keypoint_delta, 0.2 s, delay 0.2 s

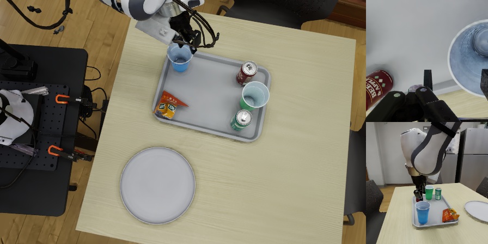R 20 814 418, 25 94 -24, -74 35 58, 50. Camera 985, 1 98 20, 100 -1 0

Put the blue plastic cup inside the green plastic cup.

R435490535512495501506502504
